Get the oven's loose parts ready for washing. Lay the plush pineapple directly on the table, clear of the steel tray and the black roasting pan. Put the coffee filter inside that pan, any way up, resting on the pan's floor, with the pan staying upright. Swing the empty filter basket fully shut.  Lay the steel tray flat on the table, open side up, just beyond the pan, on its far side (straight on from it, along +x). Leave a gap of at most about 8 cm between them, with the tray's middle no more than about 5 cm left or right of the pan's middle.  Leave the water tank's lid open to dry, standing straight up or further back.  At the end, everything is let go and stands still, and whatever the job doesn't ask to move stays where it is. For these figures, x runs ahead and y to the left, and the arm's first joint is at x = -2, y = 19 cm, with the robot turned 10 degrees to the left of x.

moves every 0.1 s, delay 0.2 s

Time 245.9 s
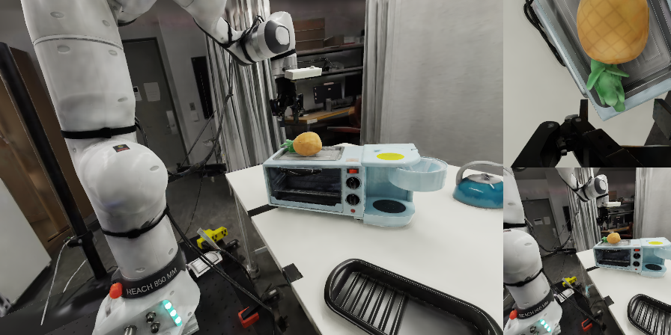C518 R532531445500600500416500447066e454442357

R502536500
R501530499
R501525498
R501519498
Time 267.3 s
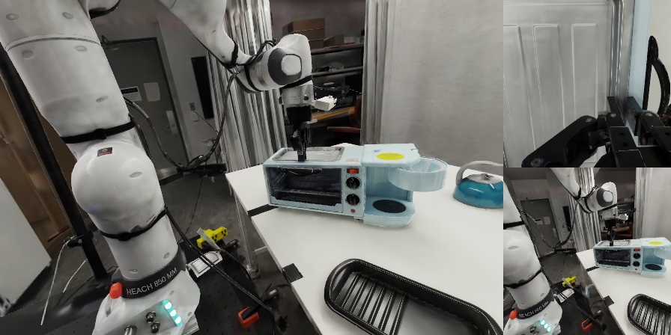C518 R533553411499600499450498414015e446438346

R505500506501500499485
R505500506
R505500506
R505500506
R505500506
R505500506
R505500506
R505500506
R505500506
R505487506
R505475506
R511467493501503499490
R516459479501506499490
R518465462501509500490
R518472450500510500490
R516478446500510500490
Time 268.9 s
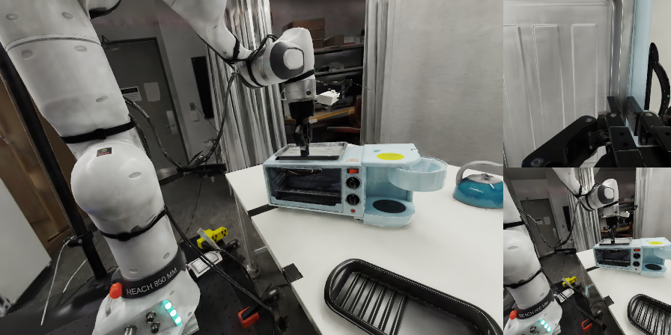C518 R537549410500600500448500415014e446438346

R509481458500507500490
R507483458500506500490
R507484456500506500490
R509484450500507500490
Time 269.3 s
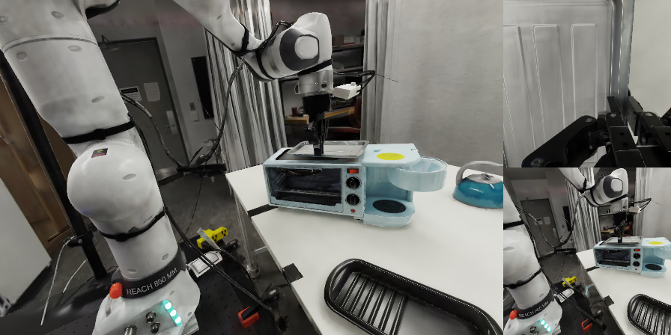C518 R544547397500600500438500422014e446438344

R505484458500506500490
R504484456500506500490
R505484455500506500490
R507484450500507499490
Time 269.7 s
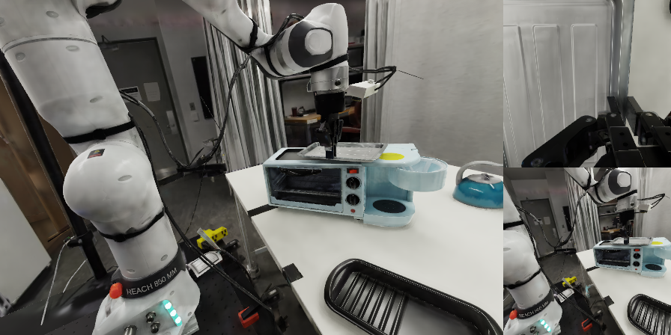C518 R549547386499600500431500427014e447438342

R503484459500505500490
R504484458501505500490
R506484458501506500490
R509484453501507500490
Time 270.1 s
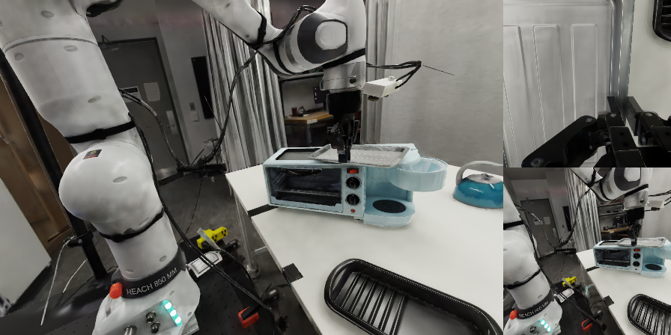C518 R554547375500600499426499433014e447438341

R506484461500505499490
R509484461500505499490
R511485460500506500490
R514485455501507500490
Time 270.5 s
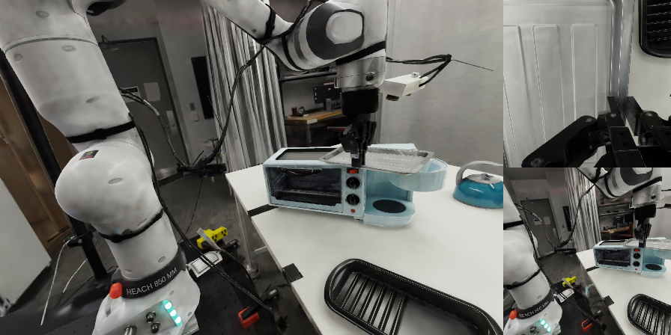C518 R557547364500600499421499439014e448438339

R512486462501505500490
R513487461500505500490
R514488461500506500490
R516488457500507500490
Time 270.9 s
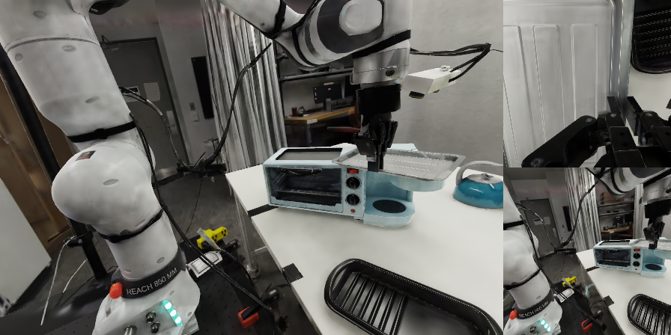C518 R561546353500600500416500446014e449438338

R513488464501505501490
R514487462501506501490
R515487461501506501490
R516487457501507501490
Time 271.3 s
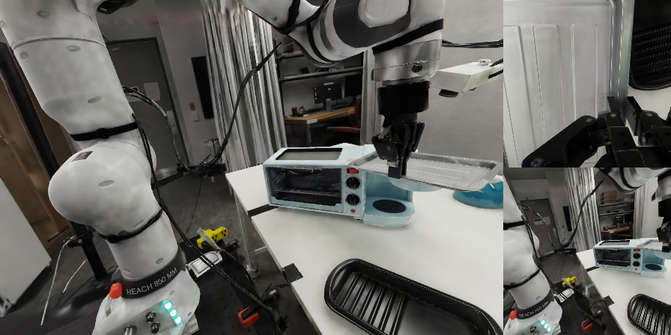C518 R565546342501600499412500452014e453439338

R512487466502506501490
R512488465502506501490
R513490465503507501490
R516490461503508501490
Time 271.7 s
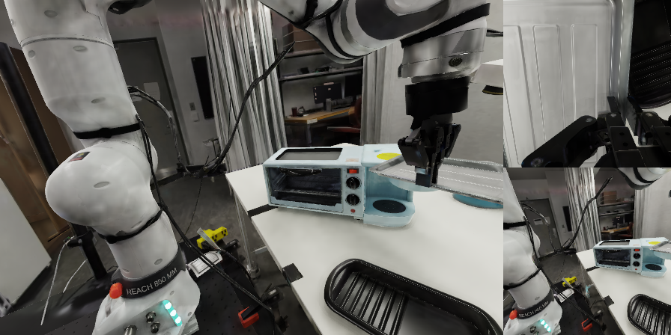C518 R570547330501600497409500460014e457440337

R512490469503506501490
R510501474504505501490
R509512479504504501490
R509521480504504501490
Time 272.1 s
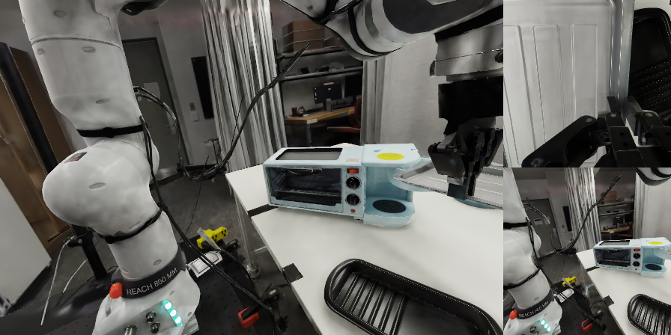C518 R574548319500600496406499467014e463442336

R509530485504503499490
R507534490503501499490
R505536495503500498490
R502524499503500498490
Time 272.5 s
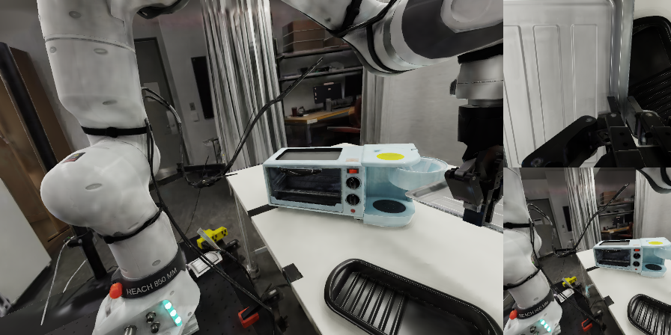C518 R576559315498600497404498470014e469445337

R501524502504500498490
R501524505504499498490
R502528507504499498490
R507529515504499498490
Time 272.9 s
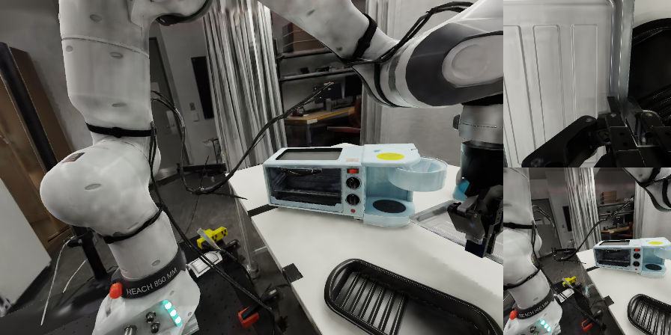C518 R577572314498600497404497471014e477449338

R513528521504499498490
R515520523503500498490
R520517525503500498490
R524514527503501498490
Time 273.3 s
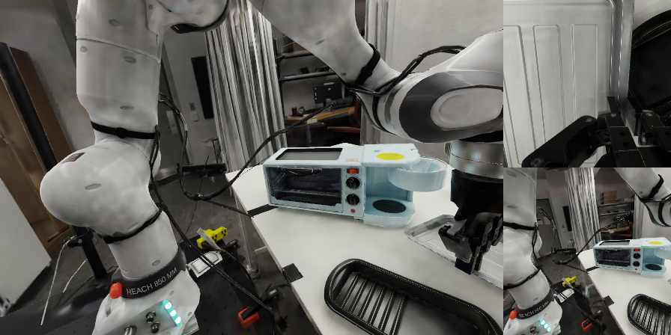C518 R579584319498600498405497469014e483453339

R524510525503501498490
R521512519502502498490
R517512512502502498490
R513511507502502498490
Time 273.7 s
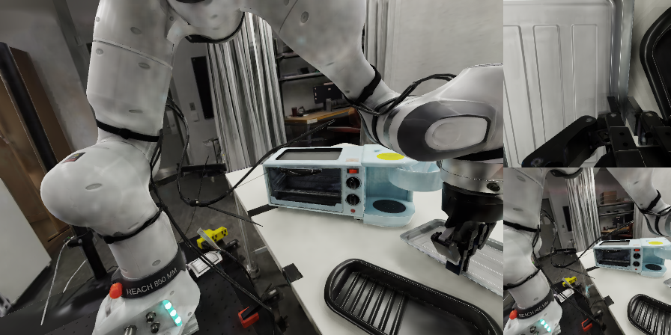C518 R583592327498600498405498468014e489458342

R511505504502502498490
R510501503502502498490
R509498502503502498490
R508496502503502498490
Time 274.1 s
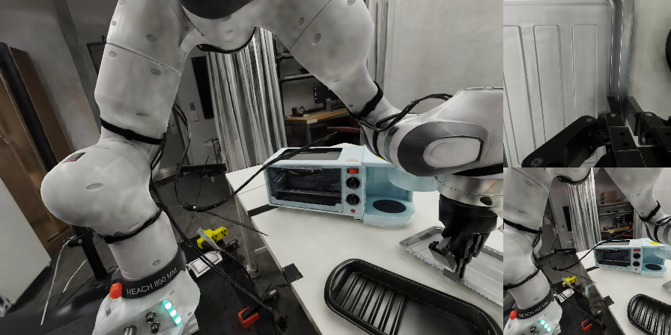C518 R585599328498600498405497468014e493462343

R507495501503502498490
R506495501503502498490
R506497501503502498490
R505499500502501499490
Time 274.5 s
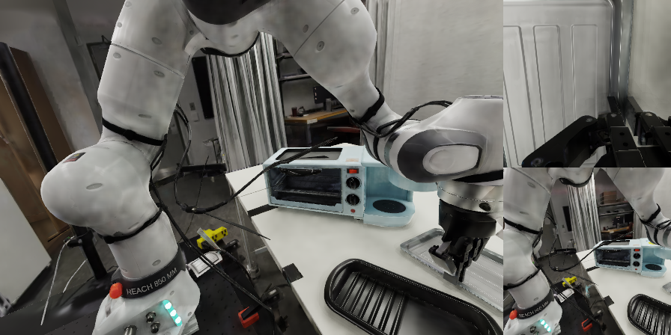C518 R585601328499600498405498469014e494463343

R504500500
R504500500
R504500500
R504500500
R504500500
R504500500
R504500500
R504500500
R504500500
R504500500
R504500500
R504500500
R504500500
R504500500
R504500500502501499515
R504500500502501499515
R504500500502501499515
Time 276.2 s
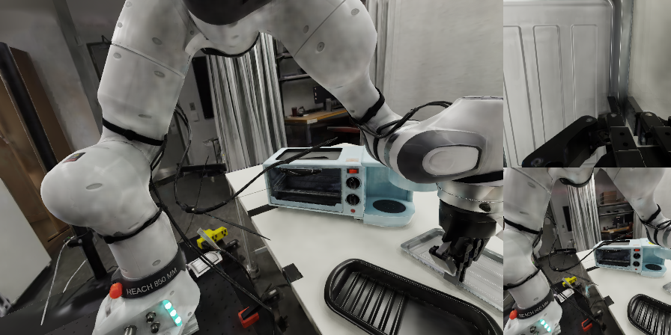C518 R586601328499600498405498469014e495464343

R505497500502501499507
R505493500502501499500
R504493500
R502494500
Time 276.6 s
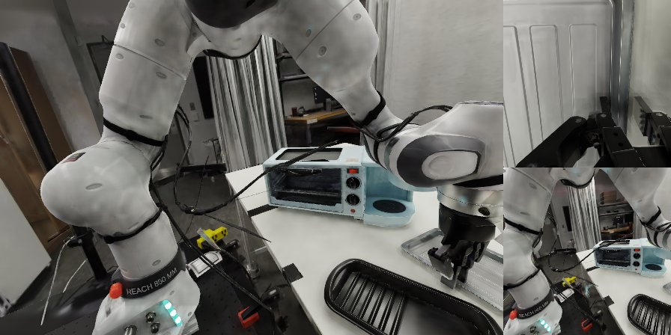C518 R586603328499600499405499470029e495465343

R500495501
R498496501
R497497501
R497497501
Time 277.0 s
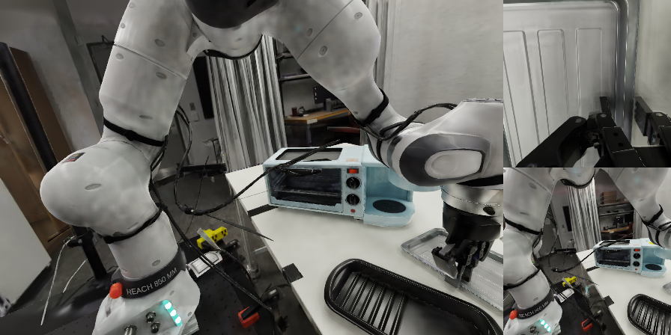C518 R587602328500600499405500470029e495465343

R497497501
R497497501
R497497501
R497497500
R498497500
R498498500
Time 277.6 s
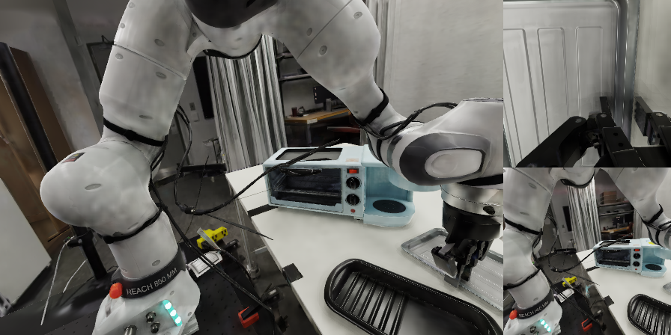C518 R587602328500600500405500470029e495465343

hold
R498501499
R498501499
R498501499
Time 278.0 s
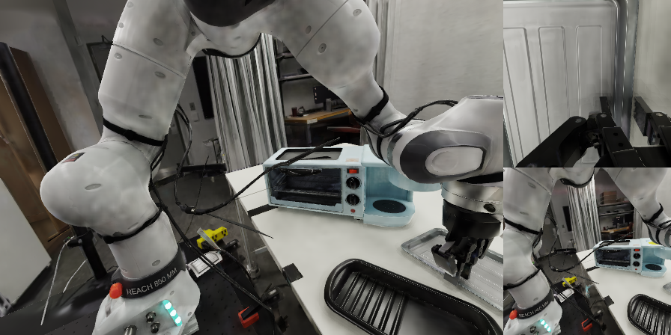C518 R587601329499600500405499470029e495464343

R498501500
hold
hold
hold
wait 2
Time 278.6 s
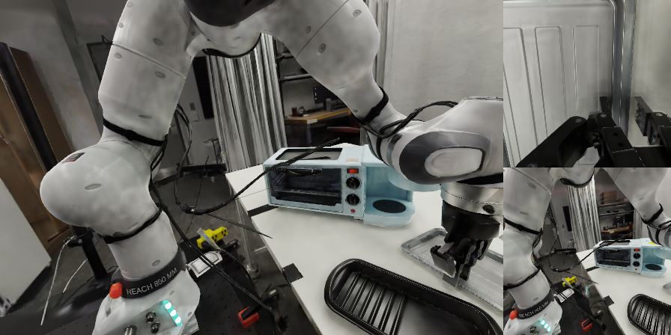C518 R586601329499600500405499470029e494463342

R501476500
R501452500
R502432505
R502419509
R504418515
R508422521
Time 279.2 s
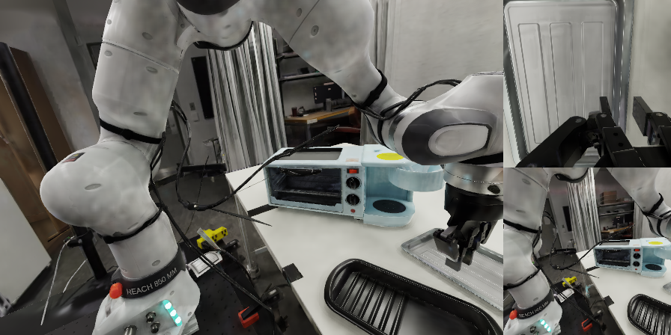C518 R588587331500600502405501469029e489458342

R511427525497502501500
R515431525496502501500
R518435528496504501500
R521437531497506501500
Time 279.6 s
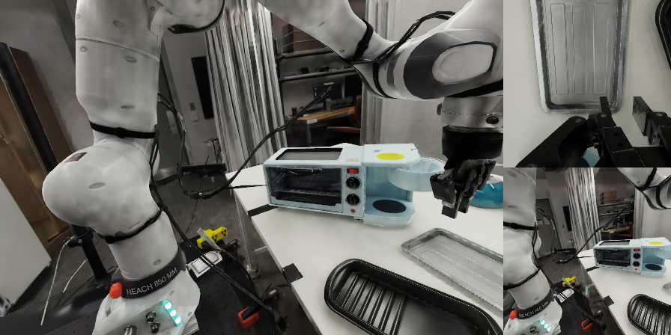C518 R589565338501600504405502468029e480451342

R526445539498510501500
R529452546498513502500
R530467547499515502500
R532480545499516502500
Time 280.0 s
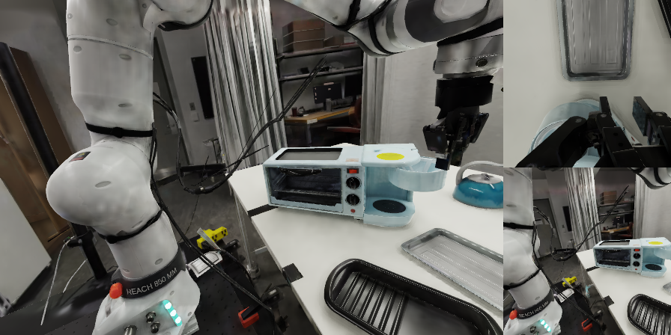C518 R594543352501600505404502474029e477449344

R533491541500516502500
R529499531500514502500
R528501527500513502500
R525501524500512502500
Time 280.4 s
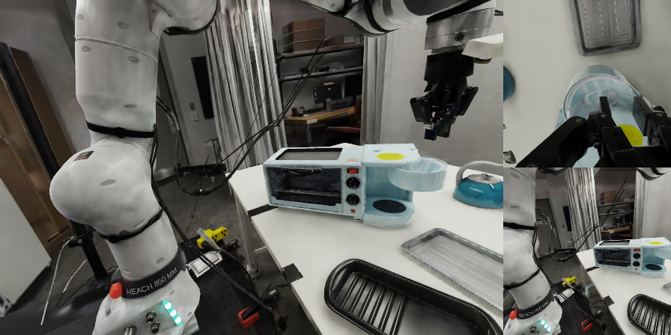C518 R599535365501600507401502486029e480452347

R523501523500511502500
R521501522500510502500
R519502519500508502500
R518503516500507501500
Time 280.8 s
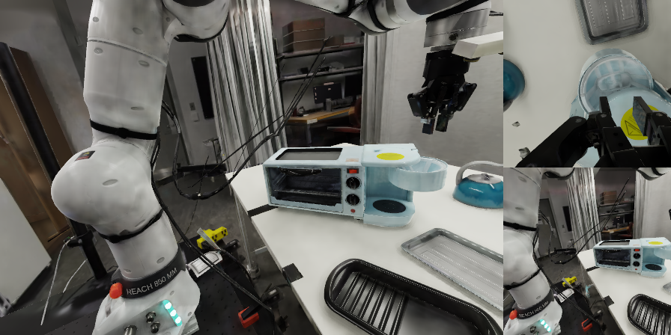C518 R602534370501600508400501493029e483454349

R517503514500507501500
R515504513500507501500
R514504513500506501500
R514504513500506501500
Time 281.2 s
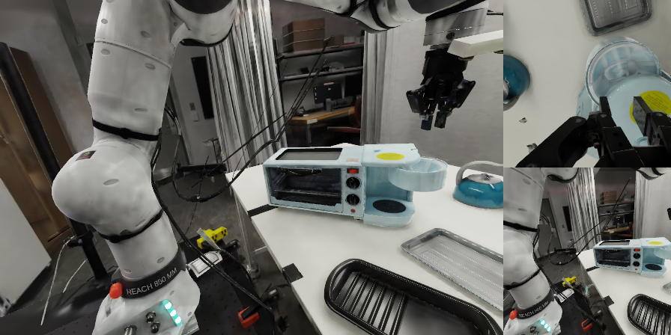C518 R605533374501600509400501498029e486457350

R513504511499505501500
R512505508499505501500
R510506506499504501500
R510507505499504501500
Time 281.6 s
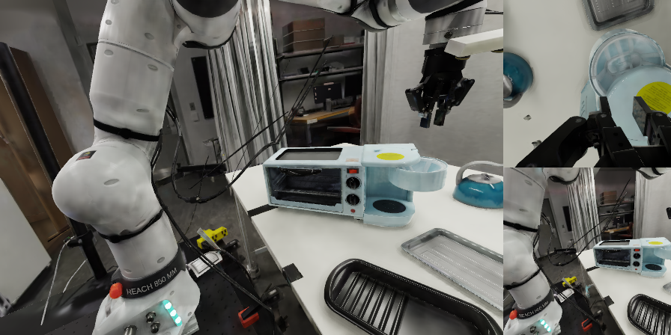C518 R606532376501600510400501501029e487458351

R509507505499503501500
R509507505499503501500
R509506504
R508503503
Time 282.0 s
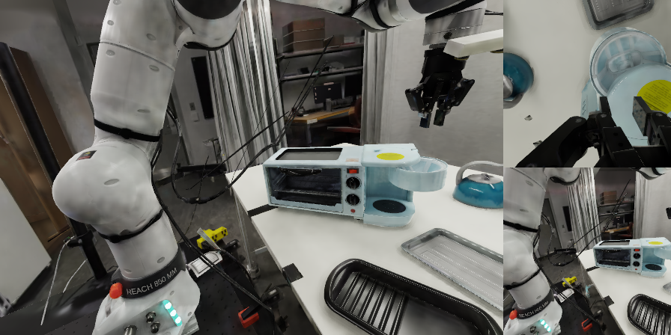C518 R606533377500600510400500502029e488459351

R506499501
R503496499
R500496498
R499497498
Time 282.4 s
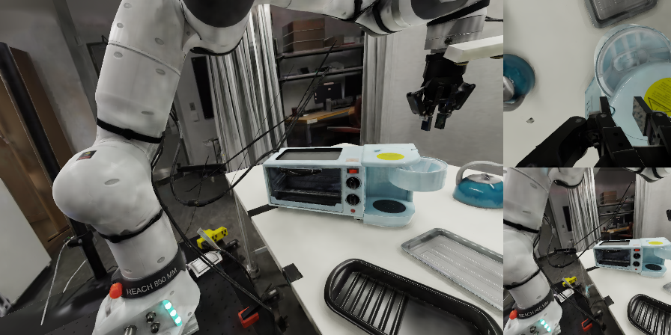C518 R609535378500600509400500504029e490461352

R498499499
R497500499
R497500500
R497500500
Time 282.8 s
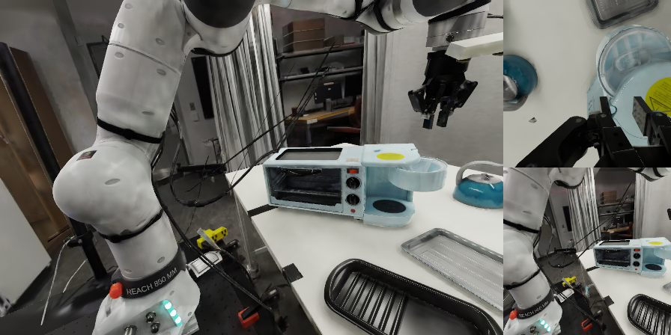C518 R609534377500600509400500504029e490461352

R497500499
R497500499
R497500499
R497500499
R497500499
R498500499
R498500500
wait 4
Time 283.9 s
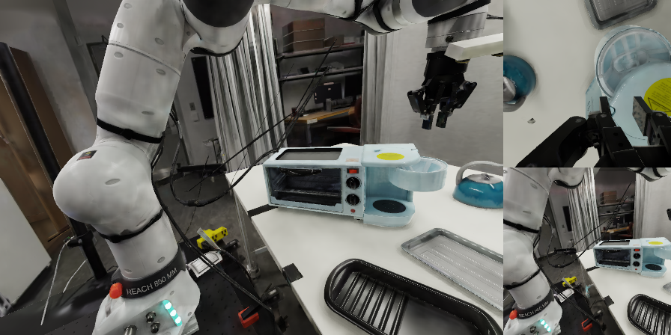C518 R608534377500600509400500504029e490461352

hold
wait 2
R503514493498501500508
R504527487496502500508
R505534483494503500506
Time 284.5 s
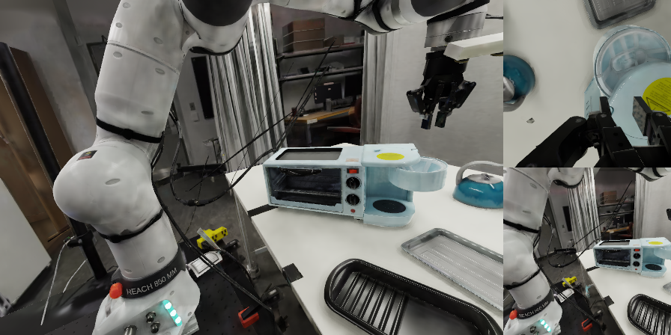C518 R608534377500600509400500504031e490460352

R507541479493504500500
R508545478491504499500
R509540481492504499500
R508537487493503499500
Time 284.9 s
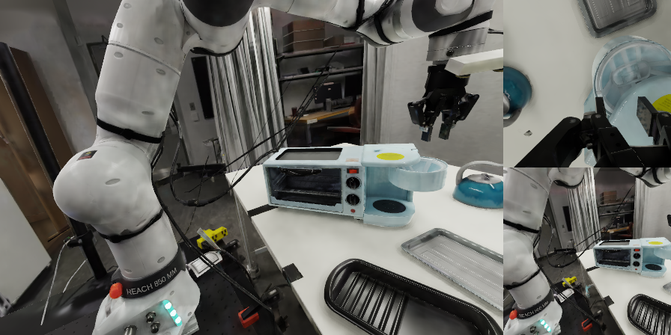C518 R608544373499600506400499506037e490461352

R507535492494502499500
R513530494495497499500
R519527496495492499500
R526520499496484498500
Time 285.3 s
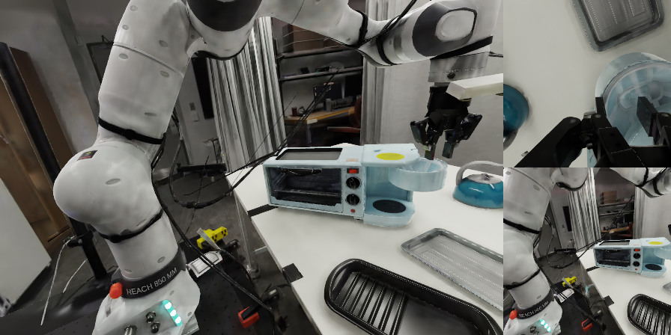C518 R608553371499600504400498508037e492463353

R530515502496478498500
R531516506497475499500
R530516510497473500500
R525518512497472501500
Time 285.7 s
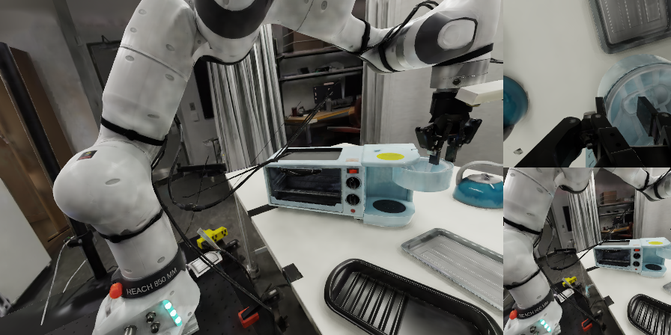C518 R613556371501600502401502490037e495466353

R520519513497472502500
R515521514497472503500
R510522513497472503500
R507524513497472503500
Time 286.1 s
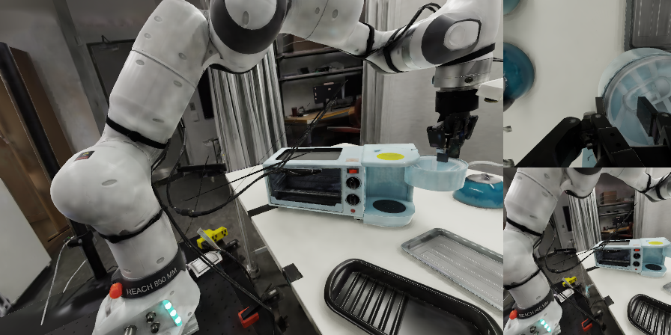C518 R618556375503600502407504463037e499471354

R504526512497472504500
R502528512497471504500
R501529511497471504500
R499531510496472503500
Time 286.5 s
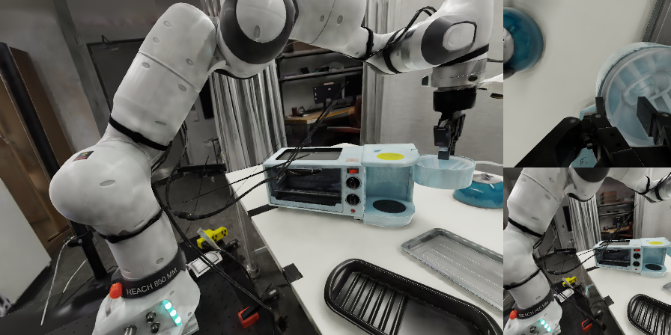C518 R621555379505600501421504438037e501474355

R498533509496472503500
R498534509496472503500
R498536508496472502500
R498536508496472502500
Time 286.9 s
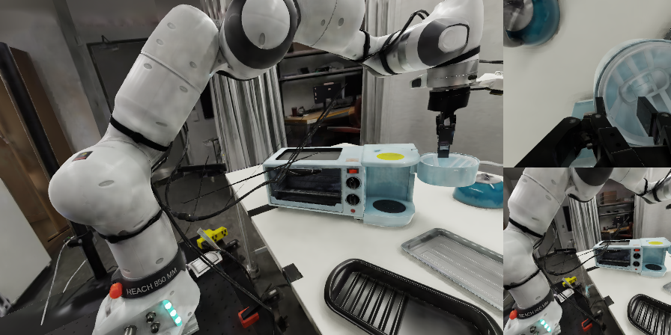C518 R621555383506600501442504419037e501475355

R497537508496472502500
R497537509495472501500
R497537509495473501500
R498537509495480500500
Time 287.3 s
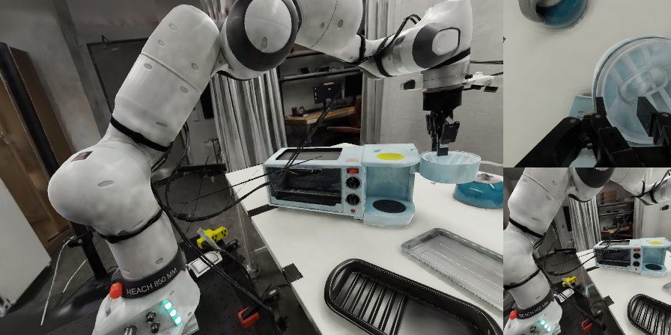C518 R623555388510600501467504406037e501475356

R498538508496487500500
R499538506497493500500
R499538509498495500500
R499538510498497501500e510514497
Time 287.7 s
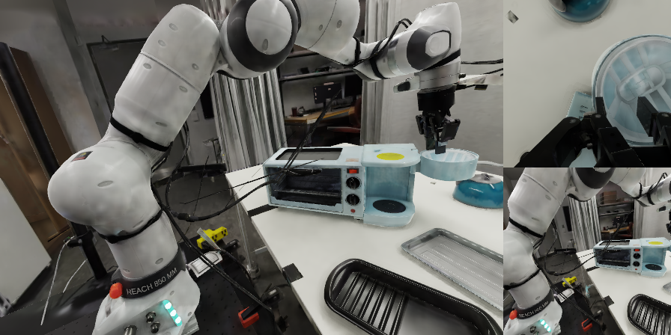C518 R623555390512599499483502401037e501475356

R499538512e511516497
R498539514
R499539515
R500538511
